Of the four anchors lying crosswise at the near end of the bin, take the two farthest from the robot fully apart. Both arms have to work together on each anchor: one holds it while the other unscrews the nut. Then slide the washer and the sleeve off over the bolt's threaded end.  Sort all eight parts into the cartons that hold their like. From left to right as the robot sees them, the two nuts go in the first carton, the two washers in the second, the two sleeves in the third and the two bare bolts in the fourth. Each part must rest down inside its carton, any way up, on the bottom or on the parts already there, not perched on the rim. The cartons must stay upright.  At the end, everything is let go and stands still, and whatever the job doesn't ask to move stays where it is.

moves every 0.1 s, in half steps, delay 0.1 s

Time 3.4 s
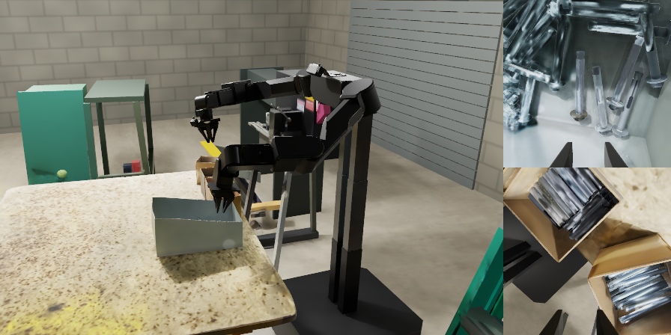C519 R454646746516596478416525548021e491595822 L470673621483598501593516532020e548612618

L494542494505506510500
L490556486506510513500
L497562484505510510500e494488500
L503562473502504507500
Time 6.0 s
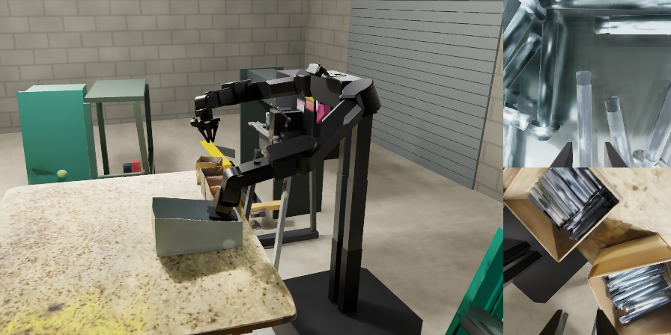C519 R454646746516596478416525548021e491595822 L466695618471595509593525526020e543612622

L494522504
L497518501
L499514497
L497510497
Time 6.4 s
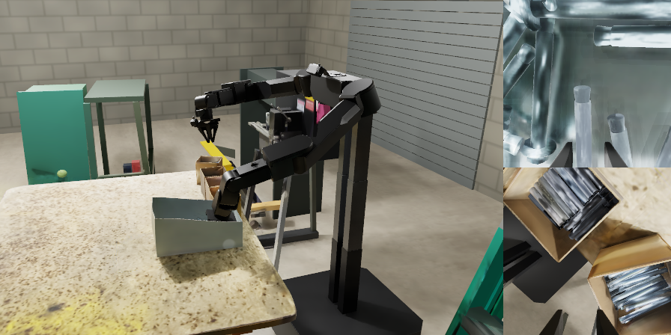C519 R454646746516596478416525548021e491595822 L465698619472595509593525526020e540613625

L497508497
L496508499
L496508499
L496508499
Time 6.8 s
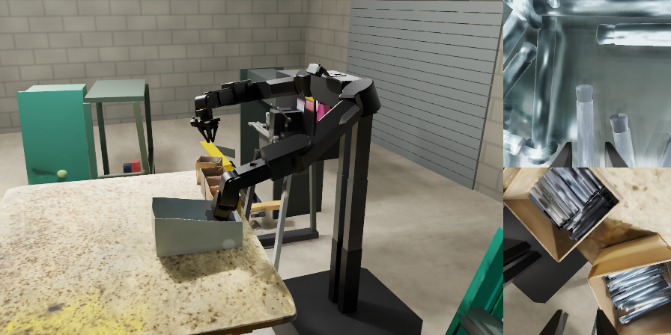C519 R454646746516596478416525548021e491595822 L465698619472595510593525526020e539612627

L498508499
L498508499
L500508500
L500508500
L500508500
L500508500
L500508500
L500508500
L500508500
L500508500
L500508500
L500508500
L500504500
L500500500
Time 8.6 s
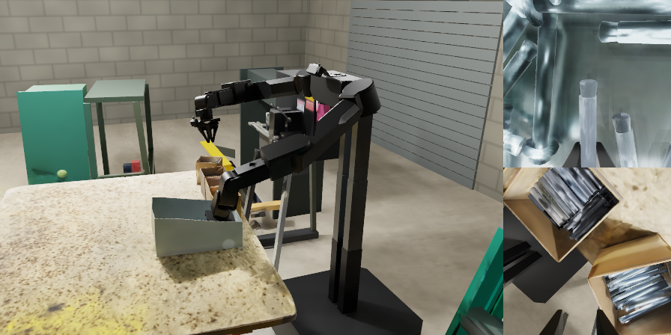C519 R454646746516596478416525548021e491595822 L464698619472596509593525526009e539612627

L500500500500500500492
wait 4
L498494499
L497490497
L486470493
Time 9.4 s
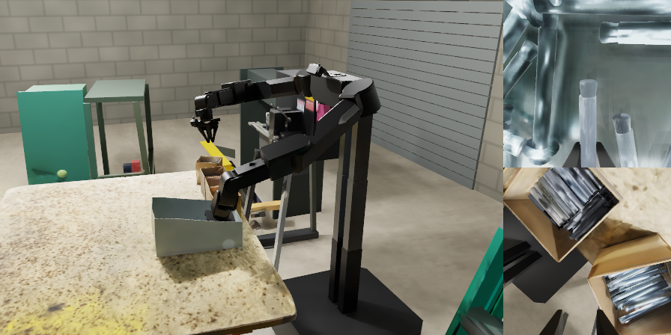C519 R454646746516596478416525548021e491594822 L464698619472596509593525526009e539612627

Re495464496 L479450488
Re495454496 L467422478494500506492
R496500511 L457402478494500511493
L464396494496498522492
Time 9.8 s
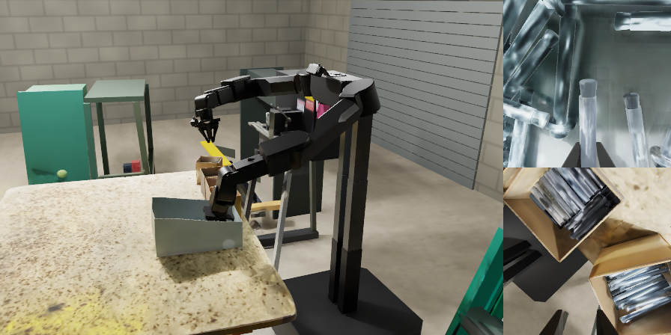C519 R454646746516596478416524548021e490589822 L463692617473596507593524526009e539609625

R503504499e496468494 L473390499495496532492
R503506497e496460492 L488394509505488540493
R500500506 L502412520513476541492
R496492499 L503426527530460536492
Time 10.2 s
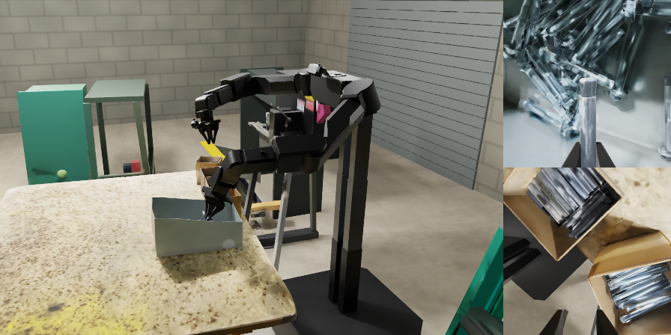C519 R455647746516597480416524548021e490586821 L460672616452588502581544539009e554614615

R499496497 L505430521544446530493
R504496478490504499509e495468490 L504434506546440527493
R508496460485506499509e493472485 L509440503544444524493
R519498428480510497505 L511440506544442526493
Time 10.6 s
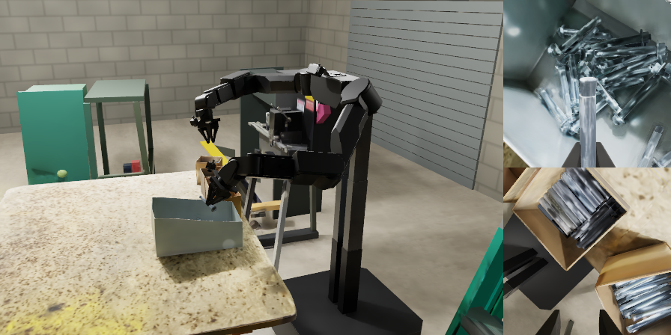C519 R454646743516595473417528549027e489584821 L461663618438578504552537577009e567628614

R537500384466514494500 L509436512548440527493e539588546
R553500355460510494500 L505436527549446528493e521588560
R568506344457506491500 L499438540551450529493
R566506349457508489500 L502442530558454529493
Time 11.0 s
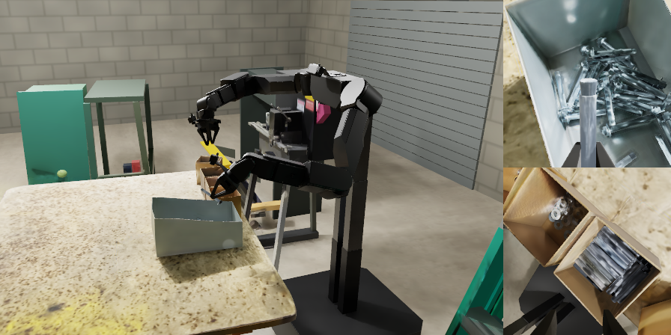C519 R456643724510585448426541553029e488587817 L464654616427568496505511599009e575644622

R562502354459512490500 L505448521566458530493
R562500354458512492500e488588438 L507460515571464527493
R567500352457510491500e493600430 L507466517577468529493
R568502350455512490500 L506470513573468528493
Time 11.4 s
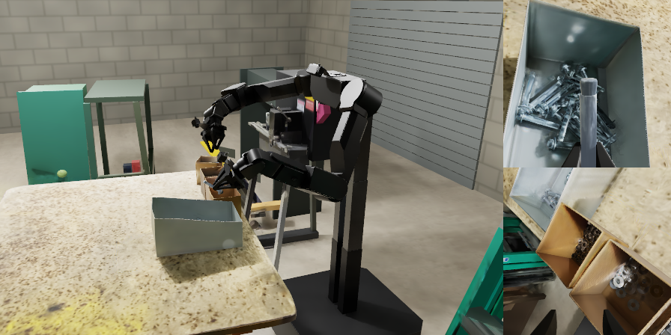C519 R461641698503564423435559547029e485599807 L466648619416555502477461589009e574656636

R565498353457512491500 L507470511569470526493
R566494354457512491500 L506468513573470528493
R562500354457514489500 L507466509577466529493
R551508361460514488500e535604387 L507468509570468529493
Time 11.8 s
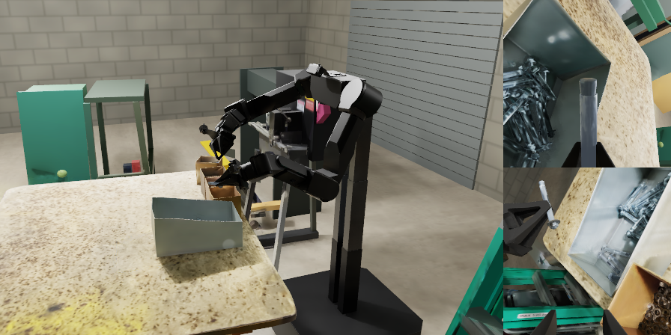C519 R470638670493536407442574533029e486617791 L468645620408538506470418549009e570664653

R540510368461514490500e547600385 L507468509565470527493
R524510383464514487500 L507470505548478521493
R509512397470514489500 L501466503532484518493
R494512428479512493500 L496464499515492512493e491496501
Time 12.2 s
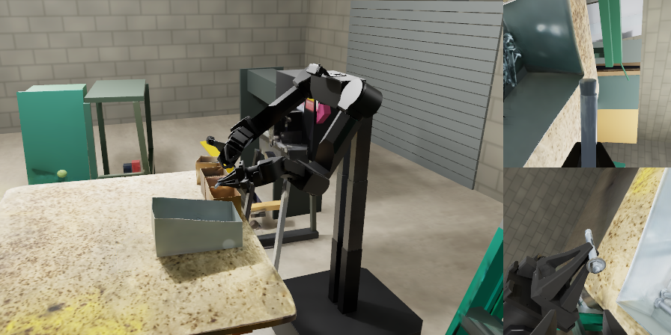C519 R475637647484509402448584516029e493632772 L470645622403525501476403506009e565666669

R499520449489508494500 L496466501503498510493e502498482
R503518473497504497500 L498478499495502502493
R510512484 L505486493
R517504487 L501488496
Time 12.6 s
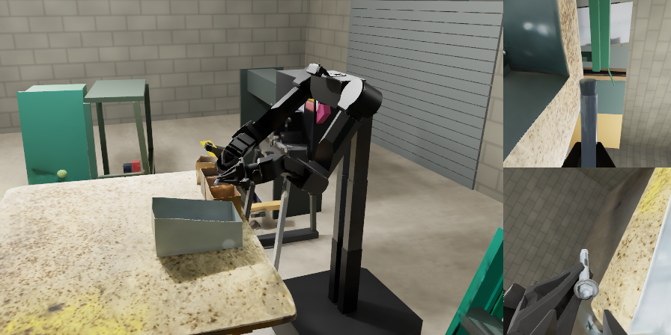C519 R472639640478503402451586513029e496635763 L469641622402521500479402500009e564666670

R519504488 L501488496
R519502488 L501490498
R519504488 L501492498
R519504488 L498494499
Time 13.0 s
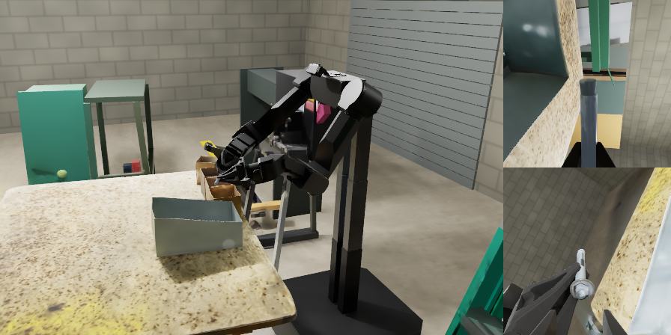C519 R472639640478503402451586513029e496635763 L469641622402520499480402501009e564666669

R513502492 L498496499
R505502498
hold
hold
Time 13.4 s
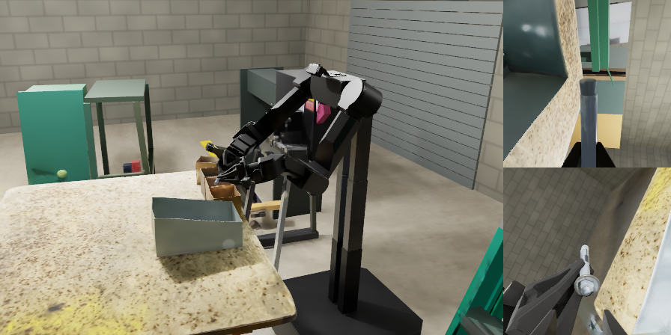C519 R473639639479502402452587512029e497636762 L469640622402520499480402501009e564666669

R500502494
R498504489499498502500
R496506475498498506500
R490508467500500506500
R489506464
R488500468501500504500
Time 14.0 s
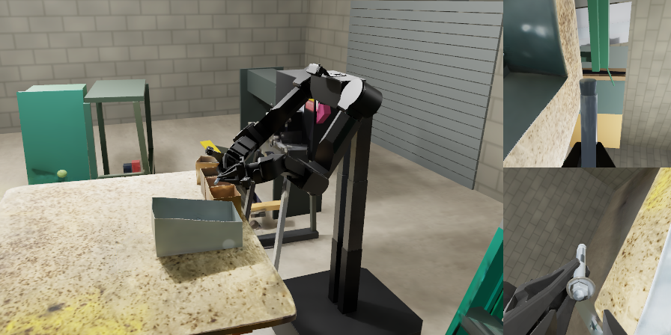C519 R474641634480501402451586511029e498636758 L469640622402520500480402501009e564666669

R486490478500500506500
R486490485
R490490492
R494488494
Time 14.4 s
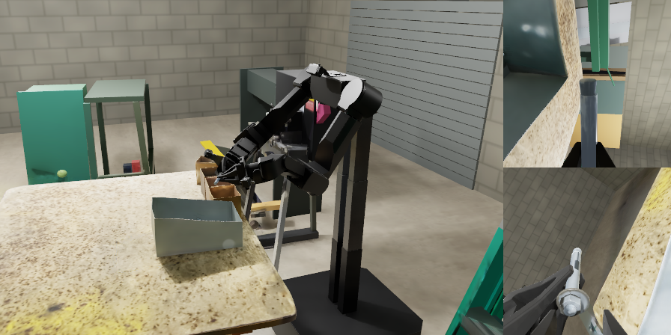C519 R473642631480500402450586511029e498635754 L469640622402520500480402501009e564666669

R495484496
R495484496
R495484496
R495484496
R497486497
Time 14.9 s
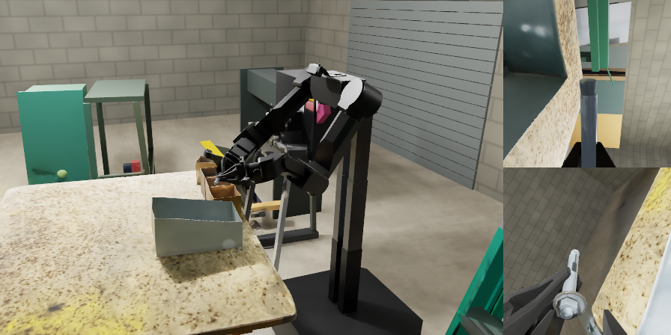C519 R472642631479500402450586511029e498634753 L469640622402520500480402501009e564666669

R501496498
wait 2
R501496498
R501492498
R501492498
R501492498
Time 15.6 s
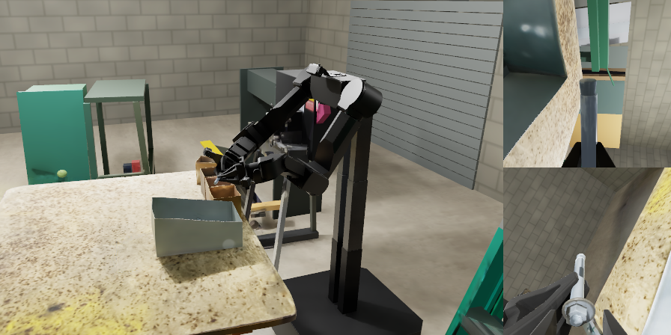C519 R472640630480500402449585511029e498634753 L469640622402520500480402501009e564666669

R503494499498500499486
R500494500498500499486
R500494500500500500492
R500496500
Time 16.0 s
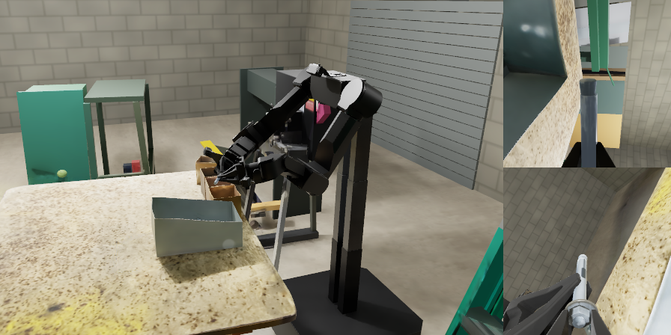C519 R472640630480500402449585511014e498633753 L469640622402520500480402501009e564666669

R500494500
hold
R499496497
R498498493
R500498494
R499502496
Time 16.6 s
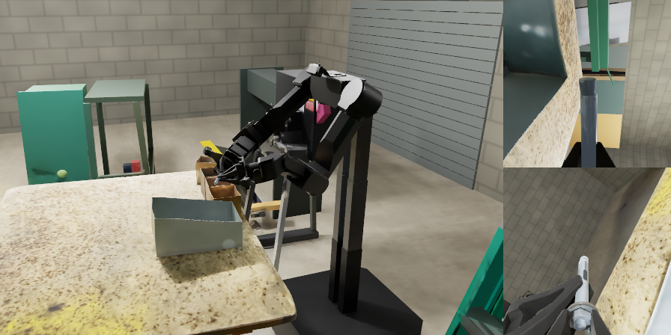C519 R472640630480500402448585511014e498633752 L469640622402520499480402501009e564666669

R498502499500500500485
R498502499500500500485
R498502499500500500489
R498502499500500500489
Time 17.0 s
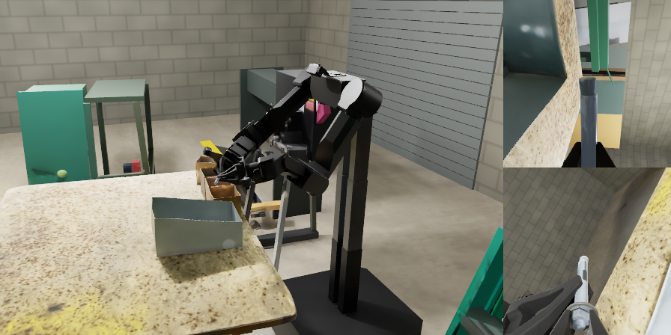C519 R472640629480500402448585510011e498633752 L469640622402520499480402501009e564666669

R498502499500500500489
R499502502
R501502504
R500502511501500503490
R503500516502500507490
R504500518505500527490
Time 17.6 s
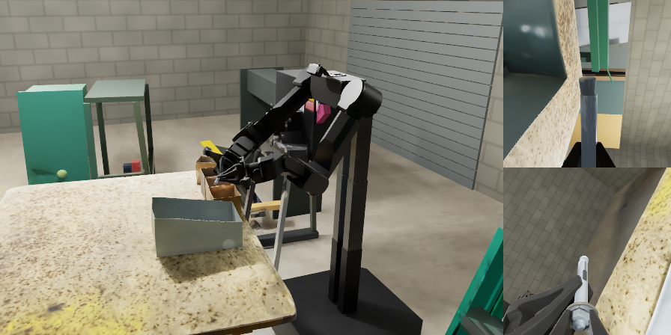C519 R472640629480500402447584511011e497632752 L469640622402520500480402501009e564666669

R505500517509498546490e476474519
R502502513512496557490e472462513
R502502511513496564490
R505502510514498562490 L501502496
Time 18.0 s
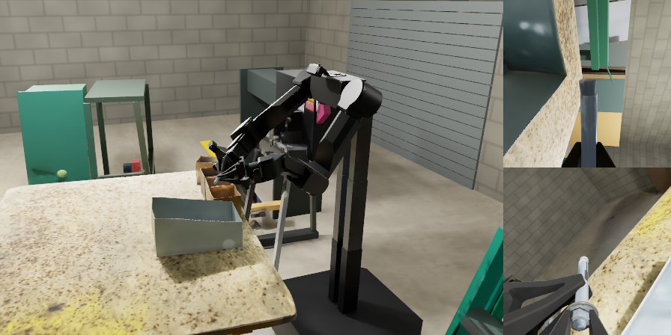C519 R472639630479500402423561516011e494628753 L469640622402520501480402501009e564666669

R503504510515498565490
R504502512515496567490
R504502512514496569490
R504502512515498567490
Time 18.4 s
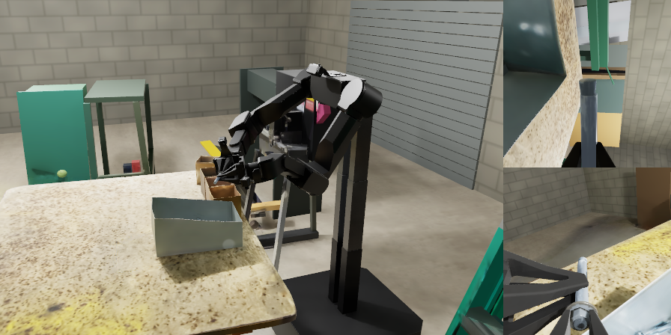C519 R472639630479500402403515521011e491620752 L469640622402520500480402501009e564666669

R505502510515498565490
R507502511515496571490e490474503
R505502510516496576490e491474501
R505502510517498578490
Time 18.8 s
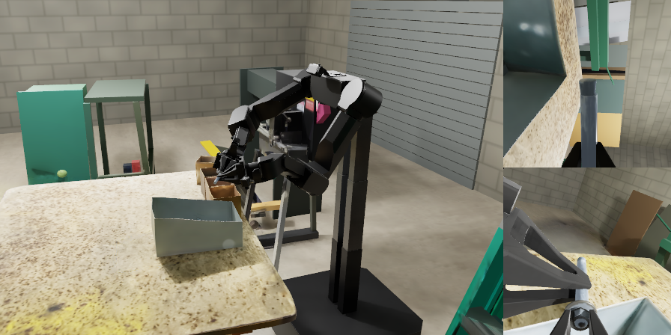C519 R472639631479500402410462519011e489613750 L469640622402520500480402501009e564666669

R506504508521498586490
R506504506516496563490
R504506506511498540490
R505504504505498521490
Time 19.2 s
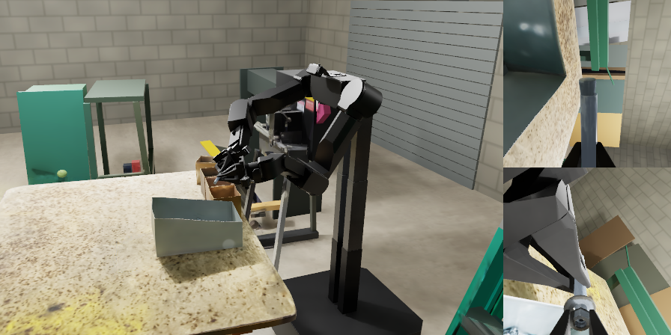C519 R472640632480500402441420512011e488606747 L469640622402520500480402501009e564666669

R505504504
R502504505
R502504505
R501504504
R502504505
R501504504
R501502503
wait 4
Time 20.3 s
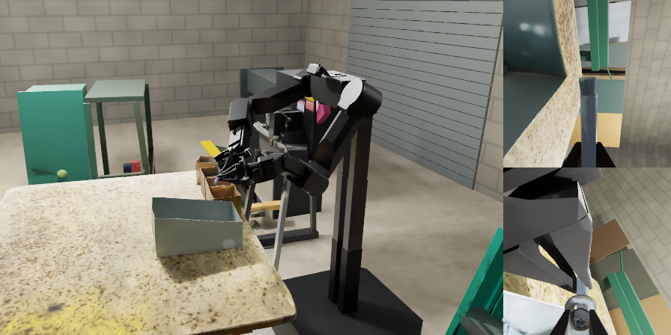C519 R473640632481500402445417510011e488605747 L469640622402520500480402501009e564666669

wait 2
R502502511
R505502521
R506510538514506490490
R494518553529514483490
R492518559544518471490
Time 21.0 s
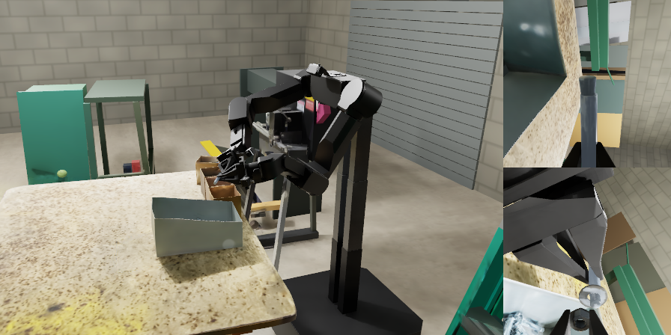C519 R474642636478509403442419506011e486603750 L469640622402520500480402501009e564666669

R493522555555522464490
R501516545558520463490
R500516542560522462490
R490512541559524466490
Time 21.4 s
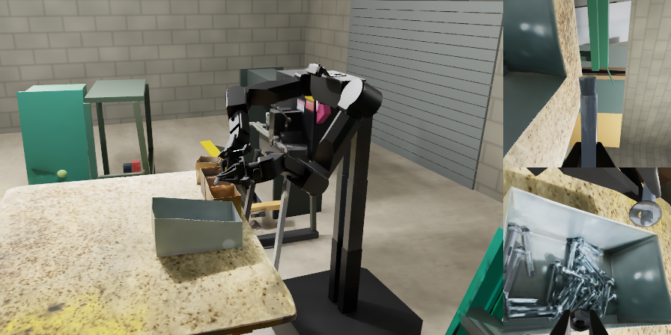C519 R474652648473557422421441484011e483592755 L469640622402520500480402501009e564666669

R485512535557524465490e507474475
R483518530557526465490e512490460
R484522526555530464490
R480538531549526470490
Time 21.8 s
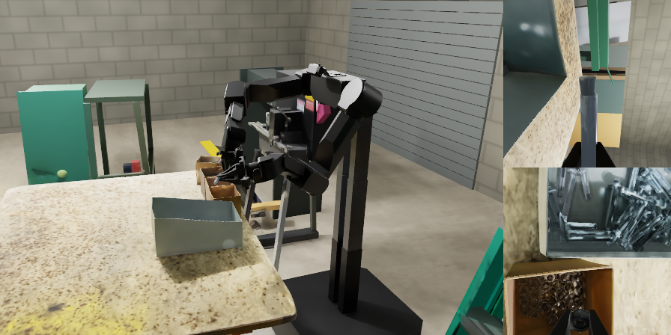C519 R476658660485591462406475478011e484587751 L469640622402520500480402501009e564666669

R473546533540524476490
R475578529529520483490
R480606521518514491490
R499618508509508493490e521582469
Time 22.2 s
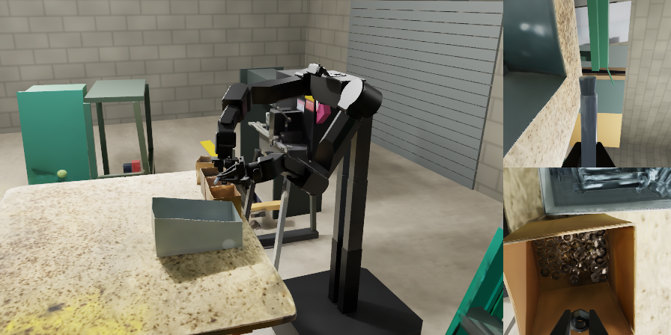C519 R472666666495599487401493485011e487589743 L469640622402520500480402501009e564666669

R503604497504504495490e526576469
R501580490500506494490
R498564489
R496548494
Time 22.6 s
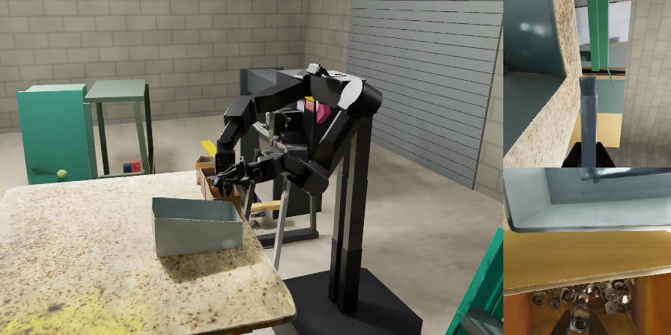C519 R472684666497599490401496486011e491601738 L469640622402520500480402501009e564666669

R498540499
R499526502
R502518501
R504514499501502498514
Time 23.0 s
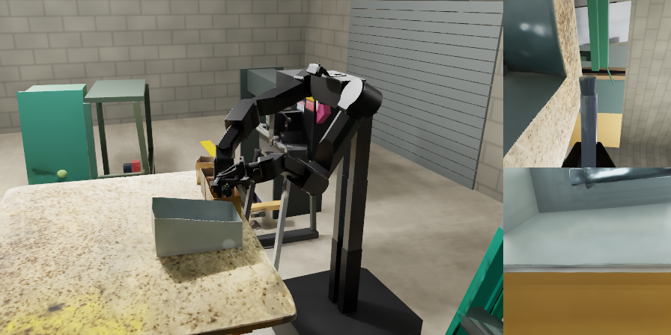C519 R471688665497599490401496487011e493604735 L469640622402520500480402501009e564666669

R506514500501502498508
R506512500501502498507
R509514499
R507510498
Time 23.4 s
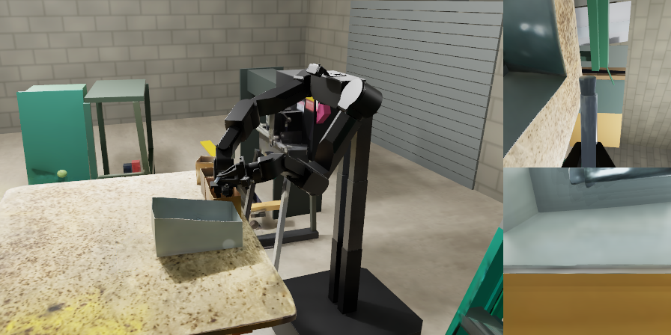C519 R471689665497599490401496487020e493604735 L469640622402520500480402501009e564666669

R503504499
R499480502
R499460504
R502418505
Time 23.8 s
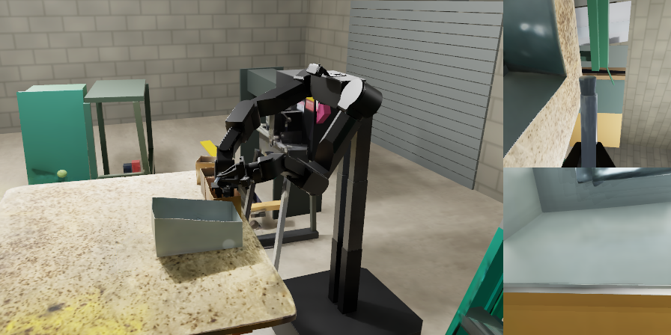C519 R473690665498600492401497487020e493604735 L469640622402520500480402501009e564666669

R492380510e459452562
R483374505487508495522e459456568
R495394490476518483522
R503424480466530469513
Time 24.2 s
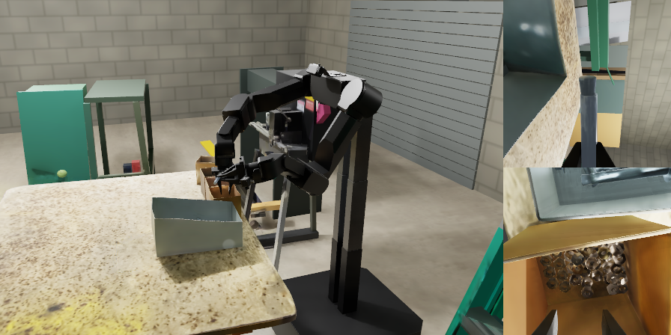C519 R474672666502599488400501492034e488599744 L469640622402520500480402501009e564666669

R498436470456542461500
R492450474454550456500
R500468477455550454500
R506474477456544455500
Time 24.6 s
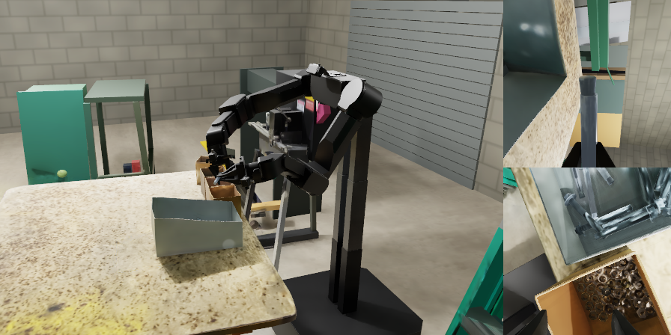C519 R473660657519588456406529519041e485602752 L469640622402520500480402501009e564666669

R507464475456542457500
R500460475458544458500
R502462477458542458500e522584540
R502460475454544456500e533594533
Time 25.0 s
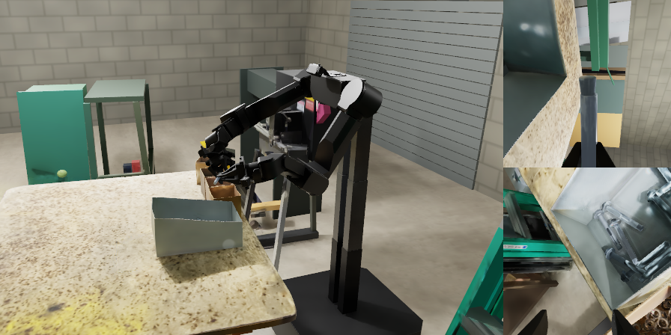C519 R474653649522559422433567532041e488618761 L469640622402520500480402501009e564666669

R504458472451548453500
R509454469451546453500
R511448463451546453500
R519448454452540456500
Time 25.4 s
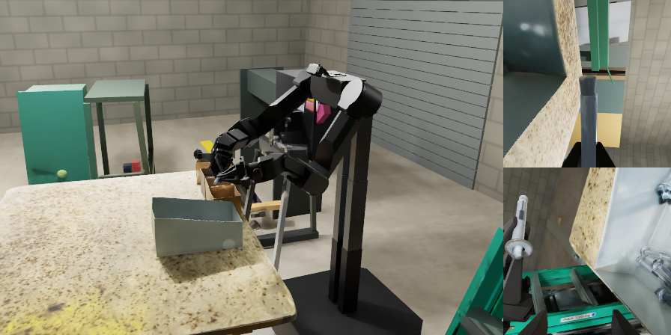C519 R471647644501525403472593524041e497636763 L469640622402520500480402501009e564666669

R517450451453538460500
R505460457464530468500
R501472460473520475500
R491480471485512488500
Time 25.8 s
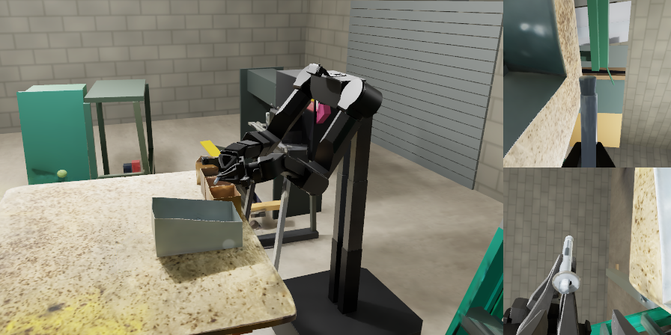C519 R474641636484504401495600505041e507646756 L469640622402520500480402501009e564666669

R490500481496504492500
R487506495
R487500502
R493490502
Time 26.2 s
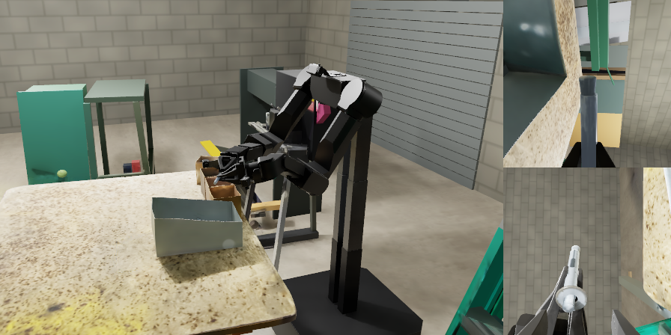C519 R473642632481502402499600502041e509647752 L469640622402520500480402501009e564666669

R494488500
R493486502
R494488500
R496492501
R498494499
R498494499
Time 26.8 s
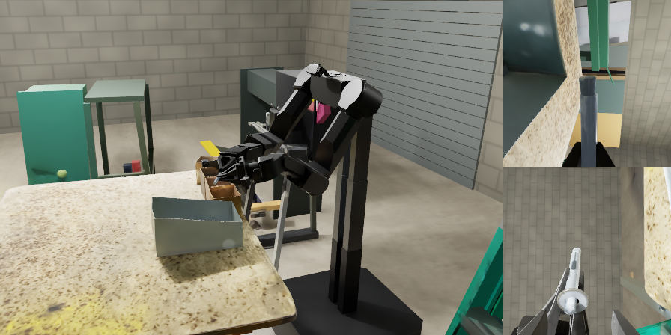C519 R473641632480501402500600501041e509647751 L469640622402520500480402501009e564666669

R498496499
R500496500
hold
R500496500
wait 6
R499498497
R498498493
R497496484
R495500477
R495502473
R494504475
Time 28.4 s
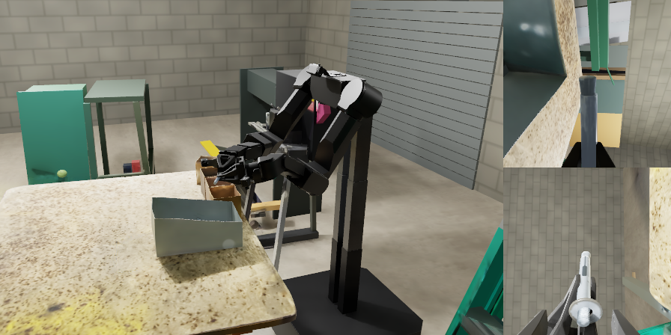C519 R472639629481500402500600500041e509645749 L469640622402520500480402501009e564666669

R494506481
R494506487
R495508496e492490499
R496508499e493492502
